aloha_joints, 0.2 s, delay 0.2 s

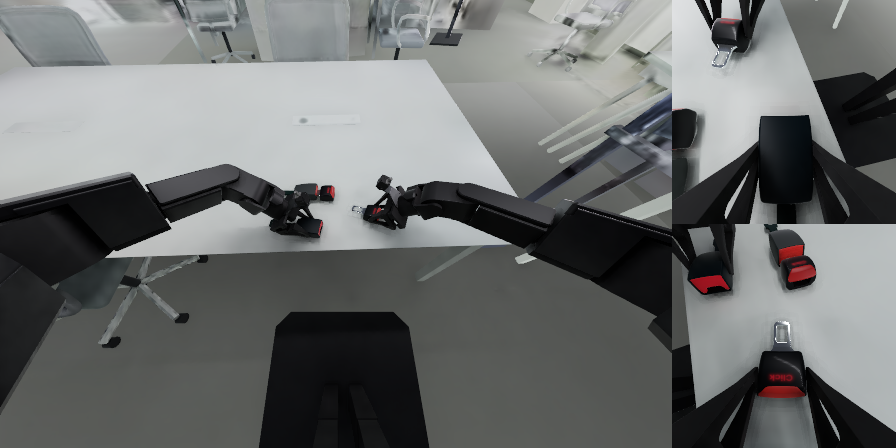R joints -42 42 70 -92 -52 20 33, 526 -88 24, 25 65 -72, 93 -37 -2, 53. L joints 52 -41 -79 83 39 -54 -16, 480 106 22, -13 -68 -72, -98 18 0, 49. Torso joints 100. Base. Camera 218 27 492, 50 0 -87, 0 -100 0
[0.914, -0.722, -1.370, 1.445, 0.678, -0.947, -0.282, 0.49, -0.739, 0.727, 1.229, -1.610, -0.901, 0.342, 0.577, 0.53, 0.100, 0.000, 0.000, 0.000]

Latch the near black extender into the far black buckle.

[0.872, -0.749, -1.352, 1.490, 0.735, -0.826, -0.336, 0.07, -0.764, 0.708, 1.280, -1.635, -0.873, 0.467, 0.572, 0.12, 0.100, 0.000, 0.000, 0.000]
